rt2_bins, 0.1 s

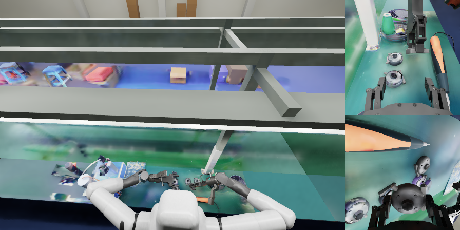R 262 -123 84, -1 70 -72, -22 70 68, 54. L 287 1 114, 3 -96 -27, -100 -2 -4, 62. Camera -44 9 1203, 69 4 -72, 5 -100 -1

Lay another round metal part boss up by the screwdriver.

0 128 128 126 116 128 128 211 130 132 128 137 127 129 34
